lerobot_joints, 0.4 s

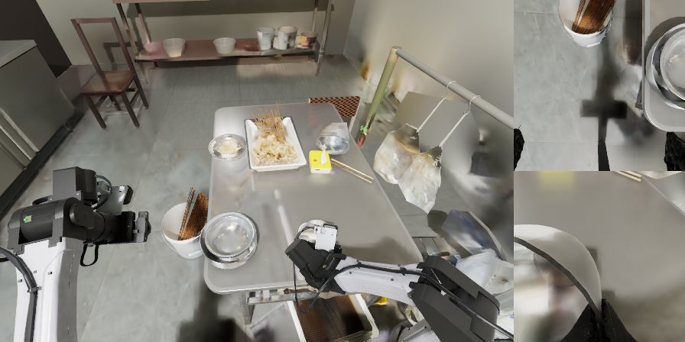R joints 45 93 43 -14 61 48, 320 -199 104, 77 -47 -44, -43 -88 20, 5. L joints 13 78 99 -85 6 10, 275 353 315, 46 -1 -89, 1 -100 2, 94. Camera -50 48 838, 69 -3 -72, -6 -100 -2
{"right_j1.pos": 45.4, "right_j2.pos": 92.7, "right_j3.pos": 43.0, "right_j4.pos": -13.9, "right_j5.pos": 60.7, "right_j6.pos": 47.8, "right_grip.pos": 5, "left_j1.pos": 12.5, "left_j2.pos": 77.6, "left_j3.pos": 99.4, "left_j4.pos": -84.9, "left_j5.pos": 6.5, "left_j6.pos": 9.8, "left_grip.pos": 100}

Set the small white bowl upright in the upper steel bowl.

{"right_j1.pos": 45.5, "right_j2.pos": 92.6, "right_j3.pos": 42.9, "right_j4.pos": -14.0, "right_j5.pos": 61.3, "right_j6.pos": 47.9, "right_grip.pos": 0, "left_j1.pos": 12.5, "left_j2.pos": 77.6, "left_j3.pos": 99.4, "left_j4.pos": -84.9, "left_j5.pos": 6.5, "left_j6.pos": 9.8, "left_grip.pos": 100}
